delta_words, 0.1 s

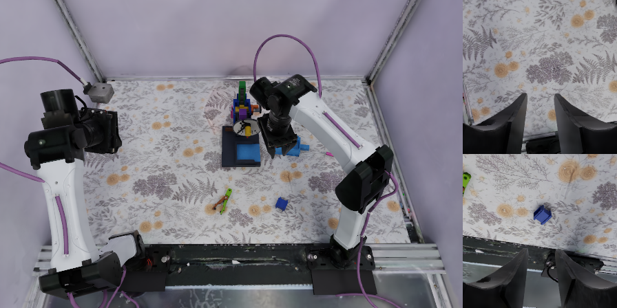R 131 746 453, 0 99 15, 96 -4 27, 31. L -309 647 429, 12 71 69, 99 -1 -16, 30. Camera 958, 0 86 51, 100 0 0

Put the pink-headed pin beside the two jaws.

R right 25 up 4 away 6 tipaway 1 cw 15 open 1 L right 0 tipaway 0 close 1
